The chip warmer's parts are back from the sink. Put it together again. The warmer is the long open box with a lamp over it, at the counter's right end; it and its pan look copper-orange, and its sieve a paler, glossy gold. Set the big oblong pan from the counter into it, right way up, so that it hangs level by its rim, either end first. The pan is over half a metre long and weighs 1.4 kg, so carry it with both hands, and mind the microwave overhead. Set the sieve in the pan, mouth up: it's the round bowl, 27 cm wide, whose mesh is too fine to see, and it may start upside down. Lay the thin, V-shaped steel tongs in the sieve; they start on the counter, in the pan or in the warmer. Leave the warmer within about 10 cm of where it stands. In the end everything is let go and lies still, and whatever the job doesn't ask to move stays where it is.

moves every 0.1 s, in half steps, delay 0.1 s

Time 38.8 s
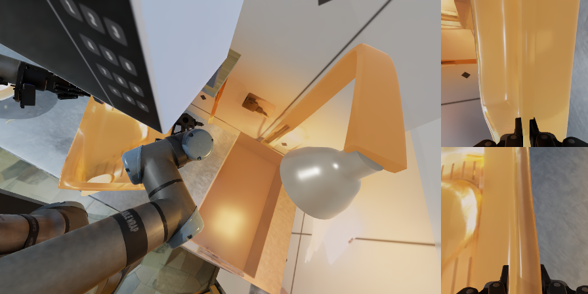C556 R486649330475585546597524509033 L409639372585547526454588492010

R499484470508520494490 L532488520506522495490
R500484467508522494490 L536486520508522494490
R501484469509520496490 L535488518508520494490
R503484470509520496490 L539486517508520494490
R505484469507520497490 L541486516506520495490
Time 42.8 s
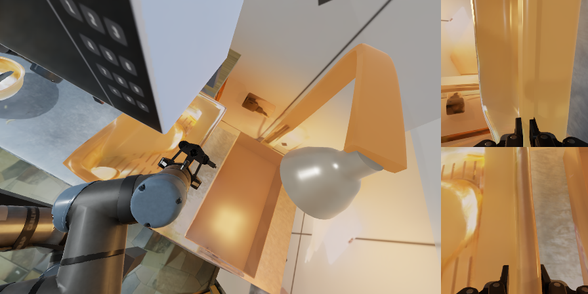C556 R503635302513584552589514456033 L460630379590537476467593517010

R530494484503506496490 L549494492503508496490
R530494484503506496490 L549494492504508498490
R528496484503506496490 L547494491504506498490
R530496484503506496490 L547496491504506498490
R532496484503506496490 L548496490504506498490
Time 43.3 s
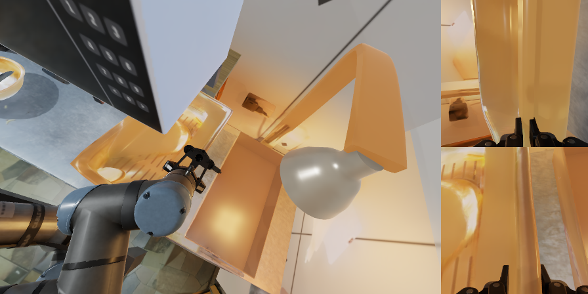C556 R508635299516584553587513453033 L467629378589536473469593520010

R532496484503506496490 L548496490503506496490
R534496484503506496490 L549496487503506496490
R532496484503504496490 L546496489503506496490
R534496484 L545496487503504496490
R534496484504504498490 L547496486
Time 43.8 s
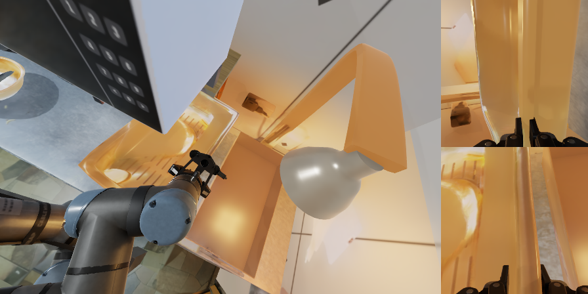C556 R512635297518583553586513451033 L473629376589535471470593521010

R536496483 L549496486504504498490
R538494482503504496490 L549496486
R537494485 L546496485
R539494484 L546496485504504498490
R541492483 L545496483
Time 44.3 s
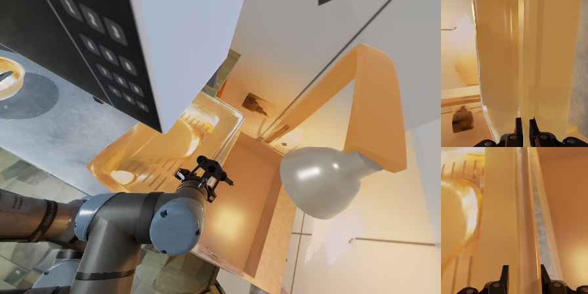C556 R517635294520582554585513449033 L480628374589535470471593523010

R542492482 L547496482
R544492481503500496490 L548496479
R541492483 L544498481
R542492482 L544498481
R542490482 L543498479
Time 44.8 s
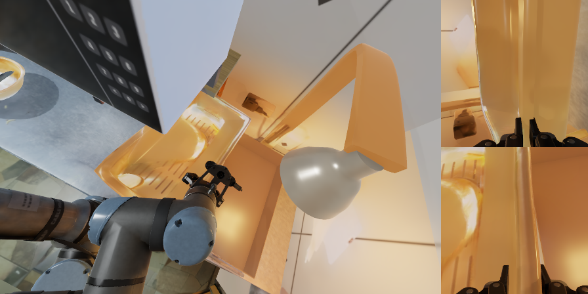C556 R524635291521582554585512449033 L487628372589534469472593524010

R544490481 L543498479
R546490480 L544498477
R542490482 L541498478
R543490484499498498490 L539498479499498498490
R545488483 L538498477
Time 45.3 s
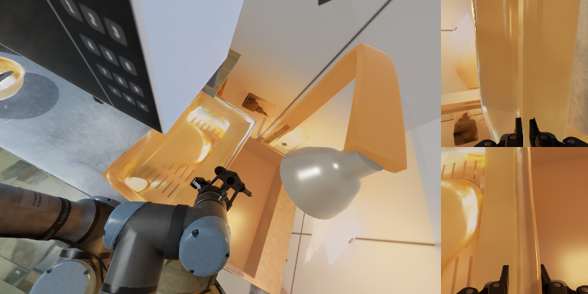C556 R529634289521581554585512449033 L492627369589534469472593524010

R545488483 L538500477
R546488480497498499490 L539500475500496500490
R542490482 L537500476
R544490481498496501490 L536500474
R544490481 L534500475498496501490
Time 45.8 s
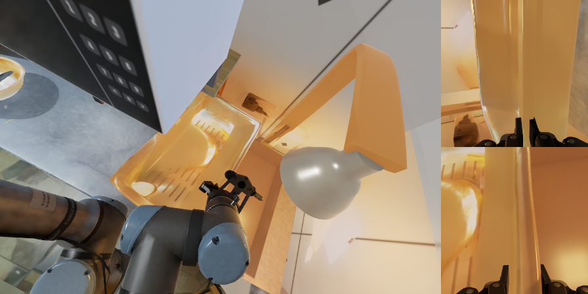C556 R535633286520582554586512450033 L498627366589534471472593523010

R544490481 L535500472
R546490480498496501490 L535500472
R542490482 L532500474497496499490
R542490482497494499490 L532498474
R541490480 L533498471
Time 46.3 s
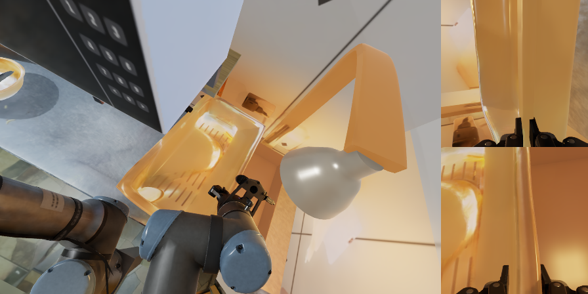C556 R542633283519582553587512451033 L502627362590534472471593521010

R543490479499494498490 L533498471500496500490
R545492478499494498490 L534498470500496500490
R541492480 L531500472
R542492482500494500490 L531500472500494500490
R542492482 L530500470
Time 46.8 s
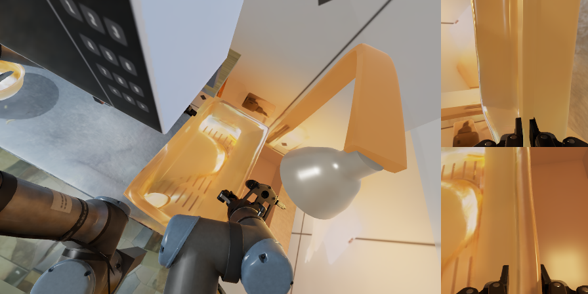C556 R549632280517583553588511454033 L507627358590534474471593520010

R544492481500494500490 L530500470500494500490
R546492480 L531500467
R541494480499494498490 L528500471500494500490
R541494480 L529500468
R543494479499494498490 L529500468500494500490
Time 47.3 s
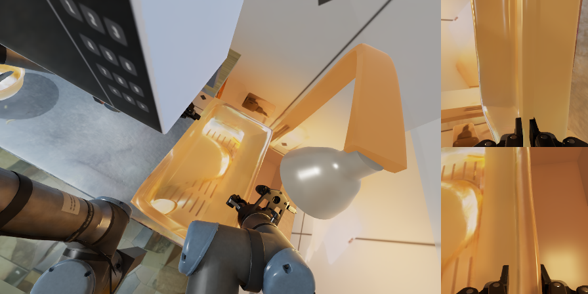C556 R554632277516583553589512456033 L511627354591534476470593519010

R543496479499494498490 L530500466
R545496478501494497490 L530500466501494497490
R541496480502494499490 L528500466
R541496478502494499490 L528500466501494497490
R541496480502494499490 L528498466503494496490
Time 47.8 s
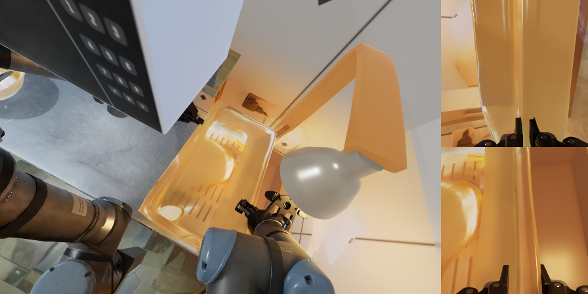C556 R560632274514583554590511458033 L515627350592534479469594518010

R542498477502494499490 L530500466504494498490
R545498478503494496490 L530500466504494498490
R541498480503494496490 L529500468
R541498480503496496490 L531500467
R541498478 L532498469504496498490
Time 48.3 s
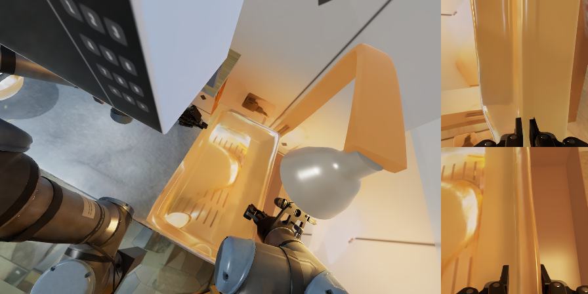C556 R567632270513583555592511462033 L519628345592534482469594518010

R542498477504496498490 L534498468
R544498477 L535498468
R541498480 L534498470
R541498480504498498490 L537500471503498496490
R541498480 L538500473
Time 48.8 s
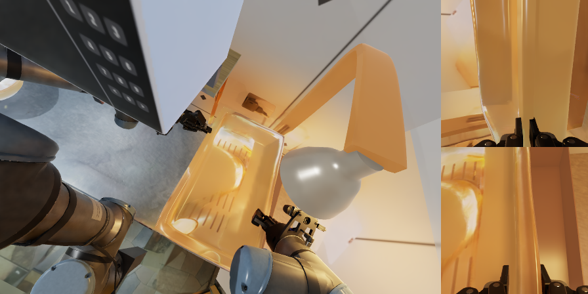C556 R573633267513582556592511463033 L524627341593533484470593518010

R543498479 L543500473
R545500478503498496490 L544498472
R541500480 L542498476504500498490
R540498481504500498490 L543498479
R538498482 L544498481504502498490
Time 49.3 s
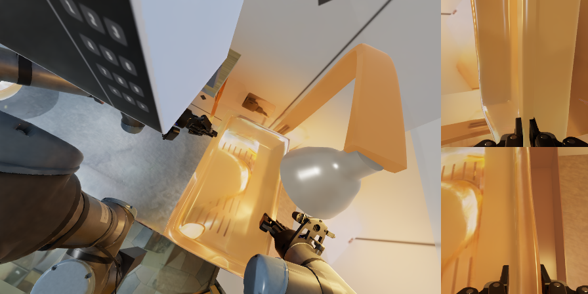C556 R579633264513581557593511464033 L529627338593533485470594519010

R538498482502502499490 L546498485
R537498485 L546498485502504499490
R535498485502504499490 L542498486
R532496487 L541498489502504499490
R528496489 L538498491
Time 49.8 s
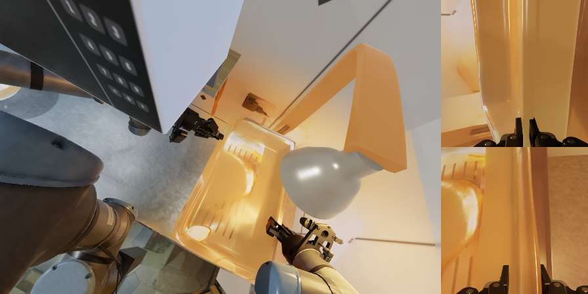C556 R584634261513581557592511463033 L536627336593533484471594520010

R524494491502504499490 L534498493503504501490
R521494492 L532498493
R519496493502504499490 L529498495503504501490
R517494494 L527498496
R515496495500504500490 L524498495500504500490
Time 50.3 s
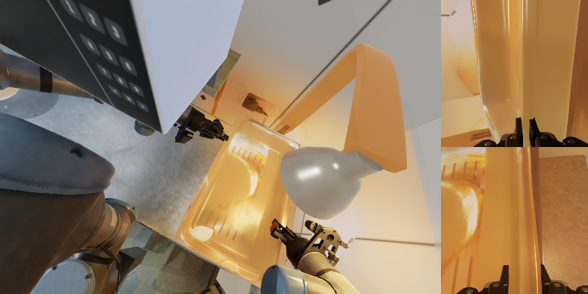C556 R588634260514580558591512461033 L541627335593533483471593521010

R513494496 L520500495
R512494497 L518500496
R512494497 L518500496500504500490
R510494497500502500490 L516498497
R510494497 L516498497
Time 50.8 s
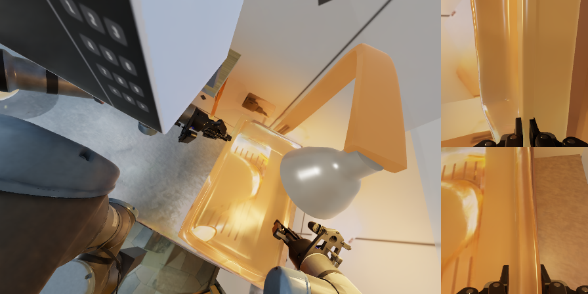C556 R589634259515581557591512460033 L543627335592533481471593522010

R508496498502502499490 L514498498
R508496498 L513500496
R508496498501502497490 L512500497502504499490
R508494498 L512500497
R506494499499502498490 L512500497
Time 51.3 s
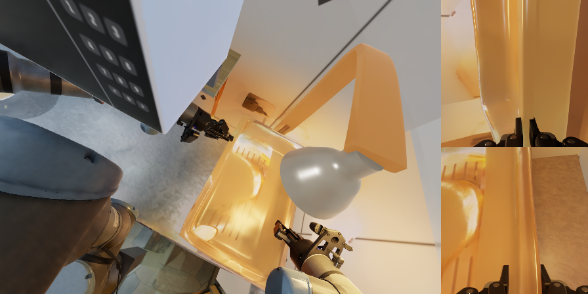C556 R590634259516580557590512459033 L545627335592533480471593522010

R505496497 L512500497
R505496497 L510498497
R505496497500502500490 L510500497
R506496499 L510498497
R506496499 L510498497500502500490
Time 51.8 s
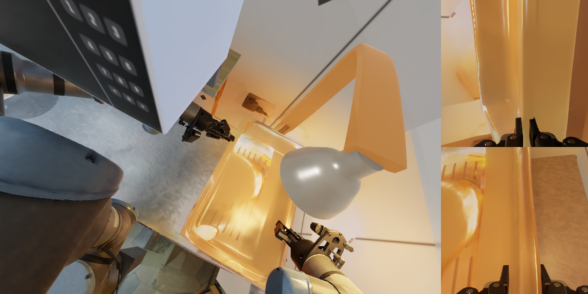C556 R591634259516580557590512458033 L546627336592533479471593523010

R506494499 L512498497
R506494499 L512498497
R506494499 L509498496
R504496498 L507500497
R502496499 L505500496
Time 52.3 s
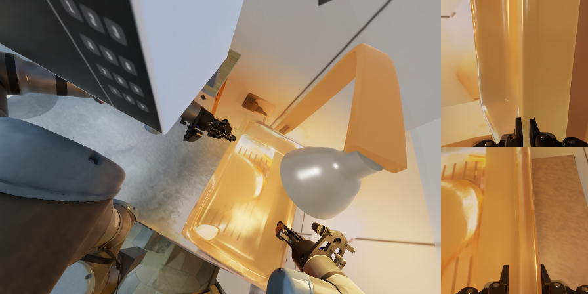C556 R592634259516580557590512458033 L548626336592534479471593523010

L503500496
L503500496
L503500496
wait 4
R502510504 L500510500
R505522506 L500520500
R506526508 L501524502
R507536510 L501532502
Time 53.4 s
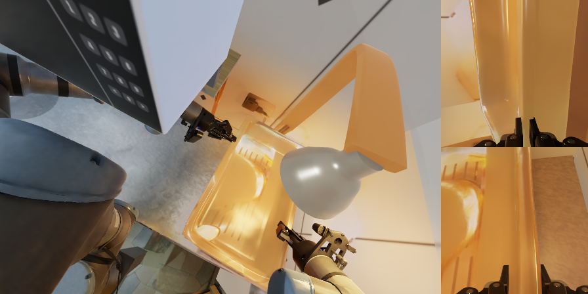C556 R592634258517580557590511458033 L548627335592534479471593523010

R507540510503500501490 L502536504502498499490
R506536508 L502532504
R504540509 L502536504
R503542507 L502540504
R503536505 L501534502
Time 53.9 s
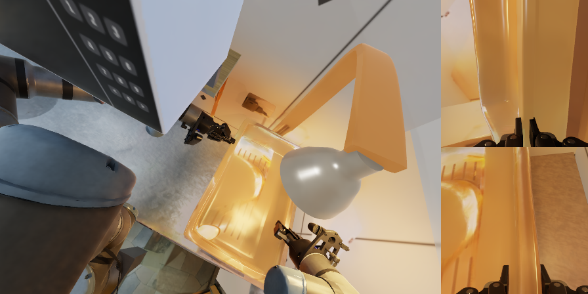C556 R593640260517580558590512458033 L549633336592533479472593523010

R503540505 L501538502
R501542506 L501540502
R501536506 L501534502
R500538504 L501536502
R500538504 L501536502
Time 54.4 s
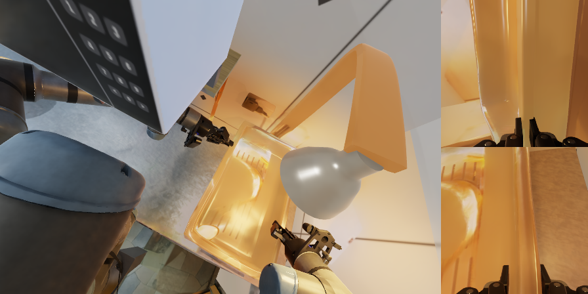C556 R594645260517580558590512458033 L549638336592533480471593523010

R500538504 L501538502
R500538504 L501538502
R500538504 L501538502
R500538504 L501538502
R498538505 L501536502
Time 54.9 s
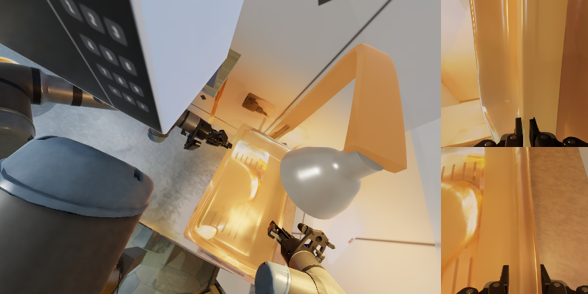C556 R594650260517580558590512458033 L549643336592533480471593523010

R498538505 L499536503
R498538505 L499536503
R498538505 L499536503
R500538504 L501534502
R498536505 L502536504
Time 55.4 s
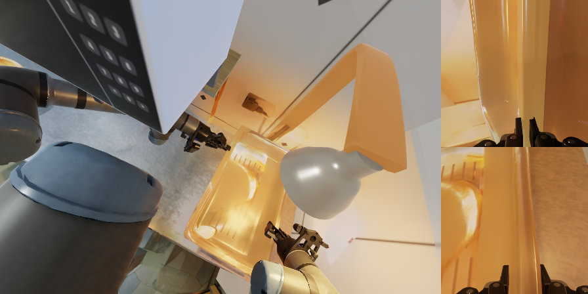C556 R595656260517580558590511458033 L549648336592533480472593524010

R498536505 L500538504
R498534505 L501536506
R496532506 L500534504
R500500500 L500500500500500500490
R500500500 L500500500
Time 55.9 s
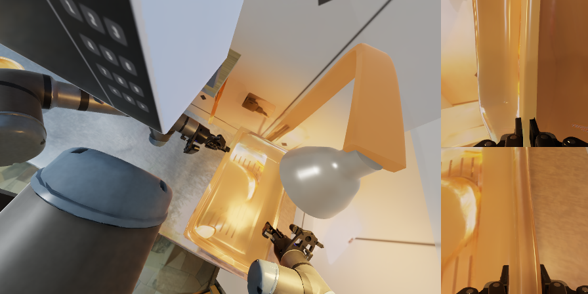C556 R595660260517580558590511458033 L549651336592533479472593524010

R499496498 L498496501
R501496497 L496496500
R502498495 L494496501
R502498495 L494496501
R503498496 L496496500
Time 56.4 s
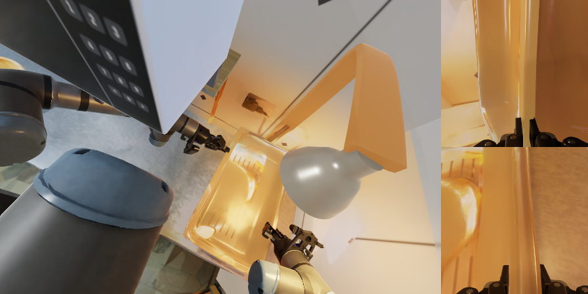C556 R595660260516580558590512458033 L549651336592533479472593524010

R503500496 L496496502
L497496504
L497494504
L497494504
L499496503
R503502496 L502498504
R504504498 L502502504
R504506498 L504504505
R504508498 L503510505
R504510498 L503512505
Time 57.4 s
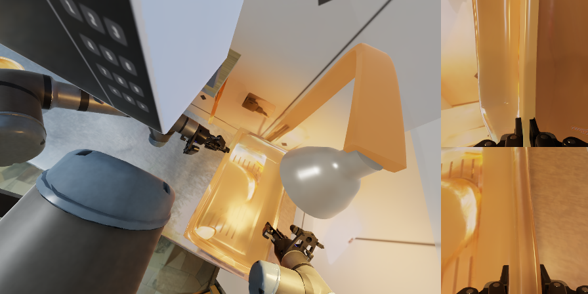C556 R595660260516580558590512458033 L549651336592533479472593524010

R502512499 L501514506
R502512499 L500514504
R500512500 L501516506
R500512500 L499518507
R498510501 L500518509
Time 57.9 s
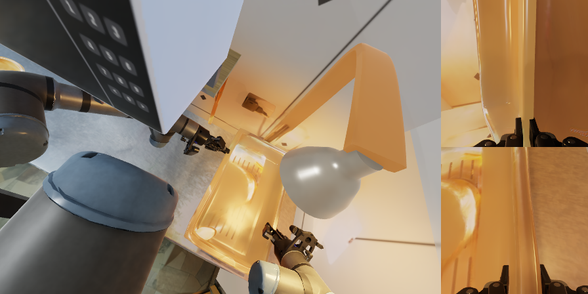C556 R596661260517580558590512458033 L550652335592532479473593524010

R498510501 L500518509
R498508501 L500518509
R498508501 L498518510
R499506503500500500521 L498518510499498503514
R500500500500500500521 L500500500500500500509
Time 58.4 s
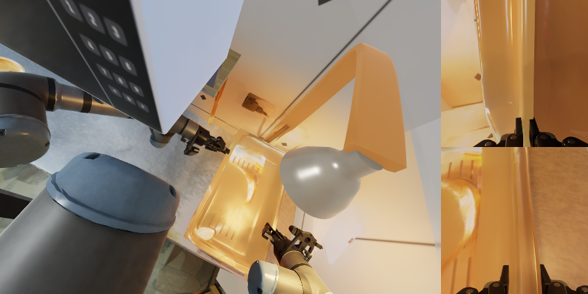C556 R596662260517580558590512458033 L550652335592532478474593524010

R500500500500500500521 L500500500500500500509
R499500498500500500521 L499498498500500500509
R496502497500500500520 L499498498500500500507
R496502497500500500506 L498498501
R496502497 L497498499
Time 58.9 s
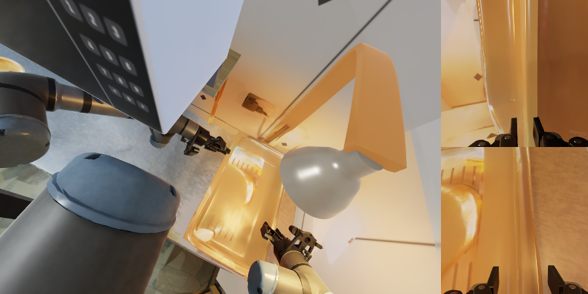C556 R596662260517580558590511458054 L550653335592532478473593524019

R496502497 L497498499
R497502499 L499498498
L500496500
L500496500
L500496500
L500496500
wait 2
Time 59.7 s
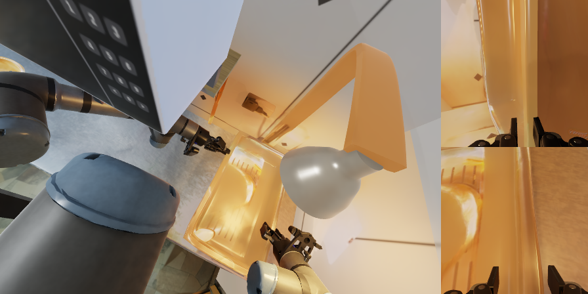C556 R595662260517580558590512458054 L550653335592532478474593524019

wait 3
R501488497 L495500504
R501476497 L489500505
R500466496 L486498507
R501458493 L483498510
R501454493 L481498511
R502452490 L479496512
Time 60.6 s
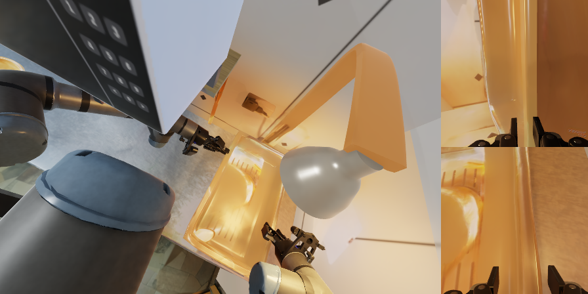C556 R595659259517580558590512458054 L548652335592532478474593524019

R503458492 L483500510
R501460488 L485500510500500500535
R501460484 L486500509500500500535
R499458480 L486498509500500500535
R500458476 L486496509500500500535
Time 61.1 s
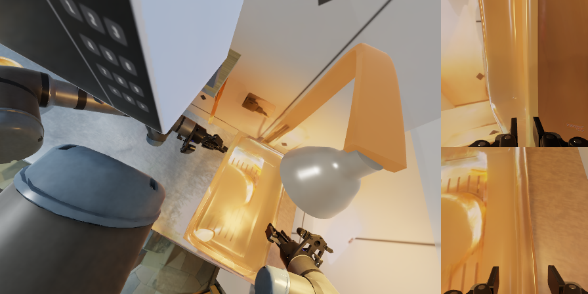C556 R596652257517580558590512458054 L546651336592531478474593525029

R499456474 L486496509499500503525
R499456474 L486496509499500503511
R499456474 L486496507
R499466480 L488498508
R499466480 L489496505
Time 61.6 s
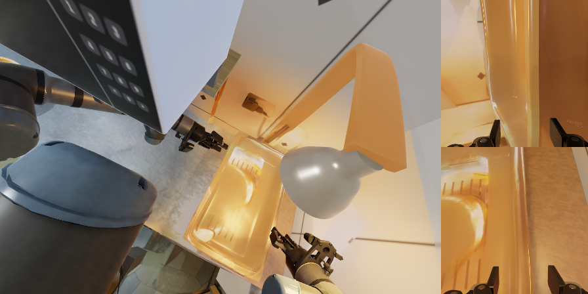C556 R595646253517580558590512458054 L544649337592532478474593525054

R499466480 L489494505
R500462478 L487490506
R500458476 L487488506
R499458474 L487488506
R499458474 L487488506
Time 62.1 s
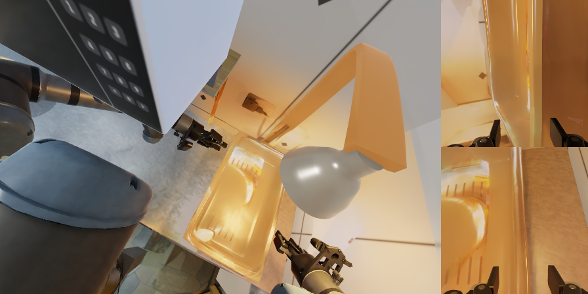C556 R595641251517580558590512458054 L543647337592532478474593525054

R499460474 L487488504
R499466479 L489492505
R499468480 L489492505
R500470482 L489494505
R500472482 L491494504
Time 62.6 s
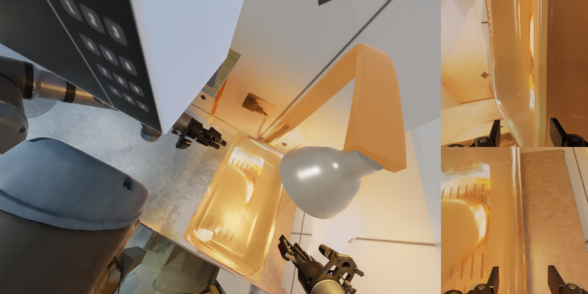C556 R595635247517580558590512458054 L541645337592532478474593525054

R501472484 L491494504
R499474485 L491496504
R500476487 L491496504
R498480487 L493498503
R499482489 L494498505
